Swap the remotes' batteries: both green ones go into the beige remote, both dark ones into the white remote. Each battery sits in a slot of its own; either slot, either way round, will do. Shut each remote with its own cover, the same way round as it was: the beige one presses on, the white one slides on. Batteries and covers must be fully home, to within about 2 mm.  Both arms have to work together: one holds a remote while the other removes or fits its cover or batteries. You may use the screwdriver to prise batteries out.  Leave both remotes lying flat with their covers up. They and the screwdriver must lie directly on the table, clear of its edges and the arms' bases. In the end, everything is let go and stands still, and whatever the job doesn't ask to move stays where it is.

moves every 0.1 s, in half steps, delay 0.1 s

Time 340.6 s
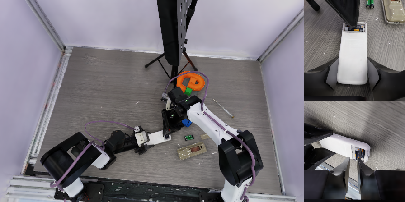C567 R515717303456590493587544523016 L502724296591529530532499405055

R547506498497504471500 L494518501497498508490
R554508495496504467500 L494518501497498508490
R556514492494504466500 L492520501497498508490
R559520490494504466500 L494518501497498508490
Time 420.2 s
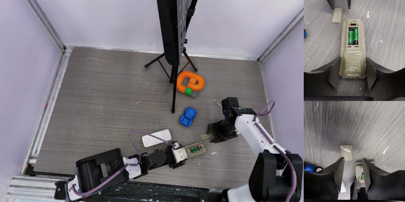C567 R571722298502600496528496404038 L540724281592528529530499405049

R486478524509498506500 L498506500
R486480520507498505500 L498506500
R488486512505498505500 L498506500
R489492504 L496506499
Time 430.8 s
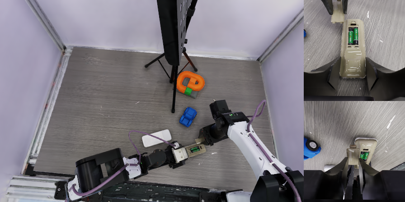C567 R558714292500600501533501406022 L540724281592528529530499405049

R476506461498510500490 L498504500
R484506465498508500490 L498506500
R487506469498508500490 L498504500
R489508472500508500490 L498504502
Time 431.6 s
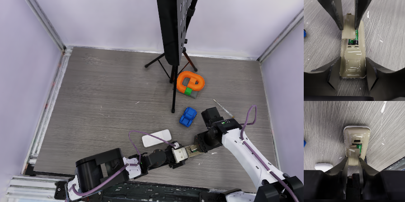C567 R552716286500600499531499405022 L540724281592528529530499405049

R498504489502506502490 L498504500
R500504490502506500490 L498506500
R500504490 L498506500
R500504490 L498504500
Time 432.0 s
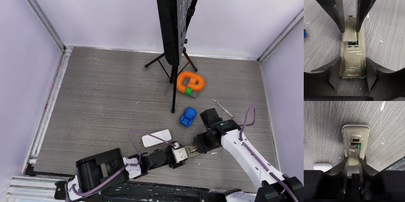C567 R552716285500600499531499405022 L540724281592528529530499405049

R499502492 L498506500
R499500496 L498506500
L500504500
L498504500
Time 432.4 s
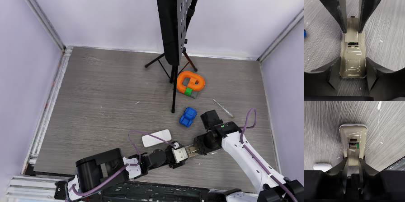C567 R552716284500600500529500404022 L540724281592528529530499405049

L498506500
L498506500
L498506500
L498506500
L498506500
L498506500
L498506500
L498506500
R500504498 L498504500
R500508498 L498504500
R500510498 L498506500
R500510500500498500490 L498504500
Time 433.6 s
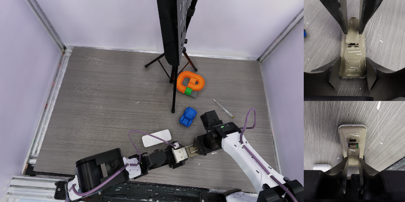C567 R552717284500600500529500404022 L540724281592528529530499405049

R499508504 L498504500
R499506504 L498506500
R500508502 L498504500
R500510500 L500504500
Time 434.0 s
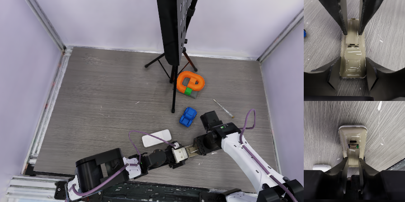C567 R552717284500600501529501404022 L540724281592528529530499405049

R500512500 L498506500
R500512500 L498504500
R500510500 L498506500
R500510500 L498504500
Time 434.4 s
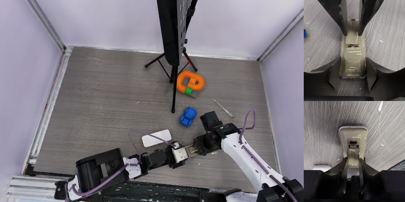C567 R552718284500600501529501404022 L540724281592528529530499405049

R500508498 L498504500
R500508498 L498506500
R500508498 L498504500
R500508498 L498506502
R500506498 L498506500
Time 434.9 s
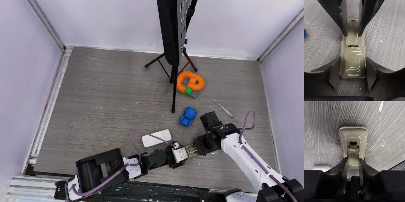C567 R552718284500600501529501404022 L540724281592528529530499405049

R500504498 L500504500
L498506502
L498506500
L498506500
L498506500
L498506500
L498506500
L498506500
R500502500 L498506500
L498506500
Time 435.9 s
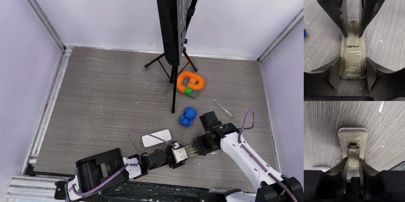C567 R552719284500600500529500404022 L540724281592528529530499405049

R500502500500500500514 L498506500
R500500502500500500512 L498506500
R500500502500500500510 L496506499
L498506500
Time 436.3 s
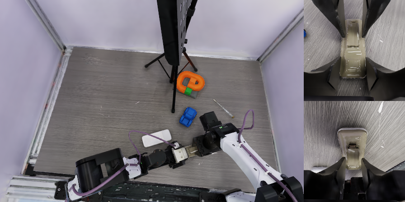C567 R552719284500600500529500404033 L540724281592528529530499405049

L498506500
L498504500
L498506500
L498506500
R500494502 L498506500
R500490502 L498506500
R500486502 L498506500
R500482502 L498506502
R504480503 L498506500
R505476505502502500500 L498506500
R507474507 L498506500
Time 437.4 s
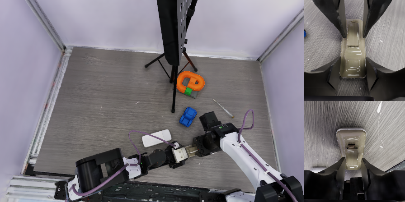C567 R552719283501600499529499404034 L540724281592528529530499405049

R506470509 L498506500
R505472509 L498506502
R505474509 L498506500
R505476509504504503475 L498506500
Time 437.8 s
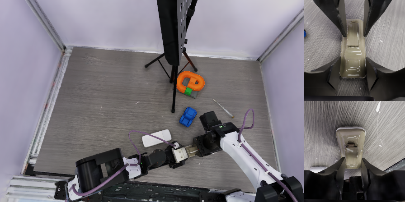C567 R552719283501600498530498405034 L540724281592528529530499405049

R505478509504504503475 L498506500
R503480509504504503482 L498506502
R499486504 L498506500
R498494500 L498506500
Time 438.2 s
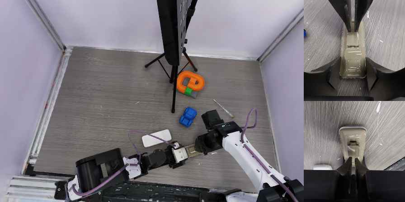C567 R553716284500600500529500404007 L540724281592528529530499405049

L498506502
L498506500
L496506499
L496508499
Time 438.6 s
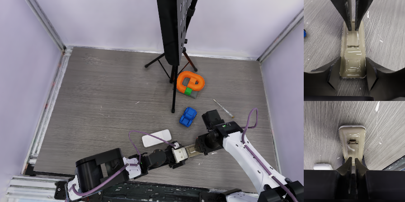C567 R553715284500600500529500404007 L540724281592528529530499405049

L498506500
L498504502
L498504502
L498506500
L498506500
L498506502
L498506502
L498506502
L498506500
L498506502
L498506502
L498506502
L498506500
R500506502 L498506502
R500512502 L498506502
R500518502 L496508499
R500522498 L496508499
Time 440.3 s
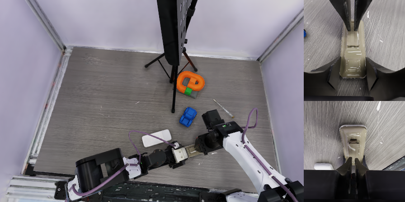C567 R552715285500600501529501404007 L540724281592528529530499405049

R501522494 L496506499
R504520491 L498504500
R505522485 L498506502
R505526483494500497500 L500504502
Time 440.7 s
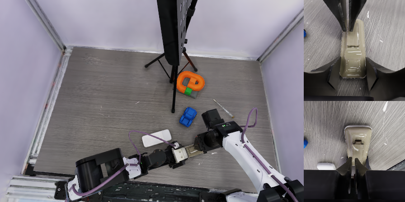C567 R552716286499600503529503404007 L540724281592528529530499405049

R505528481494500497500 L498504500
R505530481492500497500 L498506502
R505528481492500497500 L498506500
R505528481492500497500 L498504502
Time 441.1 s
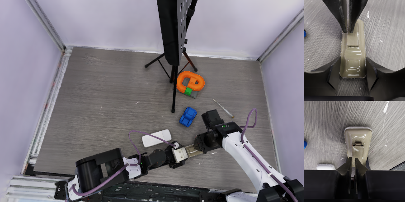C567 R552717286499600503528503404007 L540724281592528529530499405049

R508528479494500497500 L498506502
R508530477492500497500 L498506500
R508526477494500497500 L498506502
R507522481494500497500 L498506502
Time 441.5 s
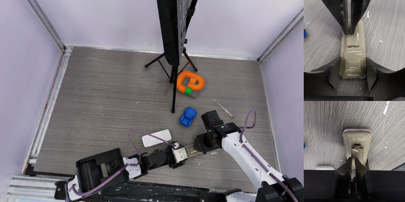C567 R552718286499600503528503404007 L540724281592528529530499405049

R507520481494500497500 L498506500
R507518481494500497500 L498506500
R507518481494500497500 L496506501
R507518481494500497500 L496506499
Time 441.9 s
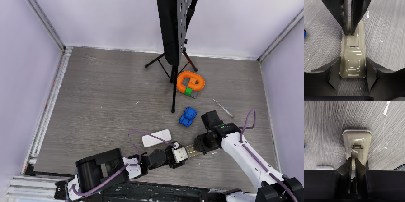C567 R552719286499600503528503404007 L540724281592528529530499405049

R507516483494500497500 L498506500
R505512483492500497500 L498506502
R504506487494498497500 L498506502
R504506487494498497500 L498506500
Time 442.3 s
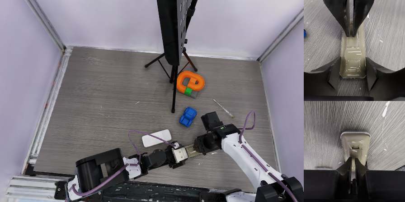C567 R552720285499600503528503404007 L540724281592528529530499405049

R504506487494500497500 L498506500
R504506487494500497500 L498504502
R504506487494500497500 L498506502
R504506489494500497500 L498506500
R504506489494500497500 L498506500
R504506489 L498506502
R506506487494500497500 L498506500
R506506489 L498506500
R501500492494498497500 L498506500
R496492497494498497500 L498506502
R496484497494498497500 L498506500
R500474498 L498506500
R500466498 L498502500
R498458502 L500500500500500500490
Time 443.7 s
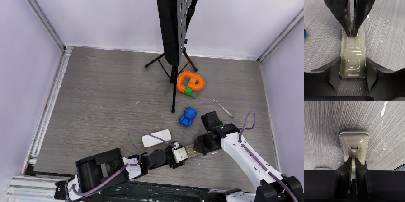C567 R553720284500600500528500404007 L540724281592528529530499405049

R509436518504500501540
R519418530510500502540
R539408529512500502540
R556404526512498502540
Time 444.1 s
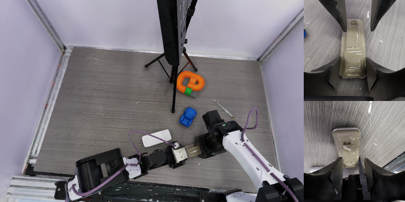C567 R555716282501600495527495404047 L540724281592528529530499405049

R549418519512496502538
R546428516510492502524 L500498500500500500531
R544436514510490502500 L500496500500500500531
R532444516512492500500 L500496500500500500530
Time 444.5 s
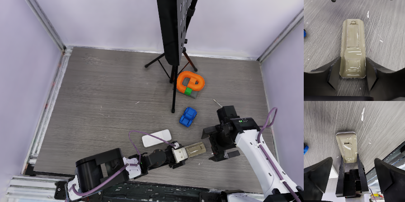C567 R563708283500600494525495403086 L540724281591528530531499405062

R519452520514492500500 L501496494
R503460519514492500500 L501496492
R500464522514492500500 L501496492
R499466526516494501500 L503496492
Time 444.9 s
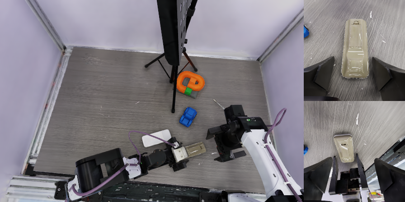C567 R566705282500600493526493404086 L540724282591528531532500405078

R499466528516496501500 L503496492
R500470524516496501500 L503490492
R499480516510498500500 L501484492
R499492506 L501478492
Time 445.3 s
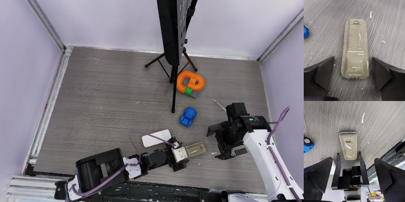C567 R566702285500600499528499404086 L540724282591528531532500405078

L501474492
L503456492
L505442495501504496500
L507430495501504494500
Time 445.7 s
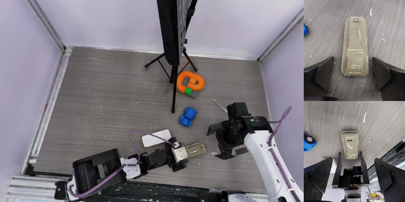C567 R566701285500600500528500404086 L539724281590532530532499405079

L513420498504504489500
L518414499505504485500
L524414502508504479500
L530408505508504475500
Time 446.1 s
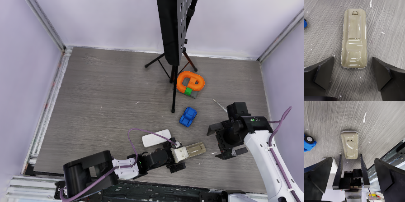C567 R566701285500600500528500404086 L536724280587541529532499405079

L533402508509504473500
L535396508509504471500
L537390509512504470500
L541384511512504468500
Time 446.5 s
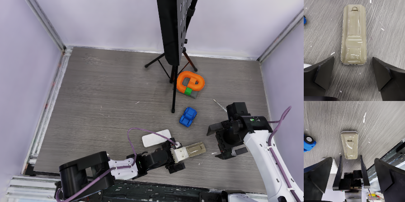C567 R566701285500600500528500404086 L534724279585544528532499405079

L545382512512504466500
L546382514513504464500
L550382515513504462500
L552382515513504460500
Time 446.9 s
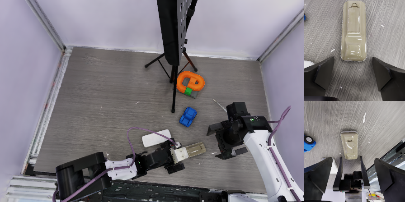C567 R566701285500600500528500404086 L533724279584547528532499405079

L552382515513504460500
L552382515513502460500
L552382515514502458500
L554386518514502458500
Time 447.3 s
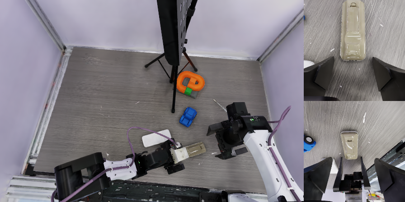C567 R566701285500600500528500404086 L533723278584547527531499405079

L548402517513500462500
L538424515512500468500
L526446513508498475500
L519460509508498479500
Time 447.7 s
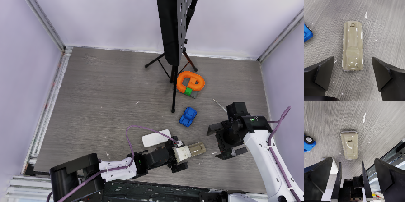C567 R566701285500600500528500404086 L537714279588538527530499405079

L515466509505498483500
L511474506504500487500
L507484505503500492500
L504492503
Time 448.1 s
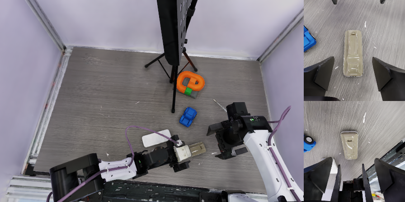C567 R566701285500600500528500404086 L539710280591531528530500405079

hold
hold
L498504502
L498504502
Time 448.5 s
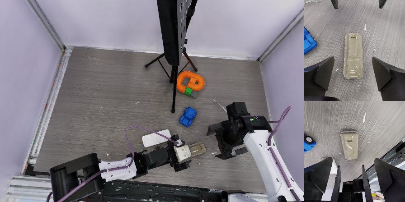C567 R566701285500600500528500404086 L540709280591530528530500405079

L498504502
L498504500
L498504500
L498504500
L498504500
L498504500
L498504500
L498504500
L498504500
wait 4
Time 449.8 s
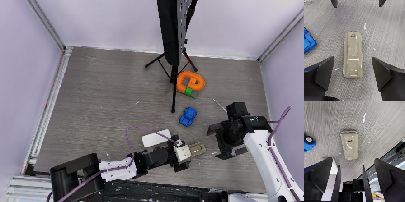C567 R566701285500600500528500404086 L540710280591530528530500404079

hold
hold
hold
hold
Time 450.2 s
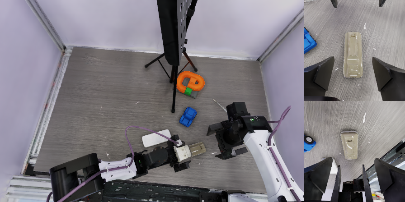C567 R566701285500600500528500404086 L540710280591530528530500404079

done
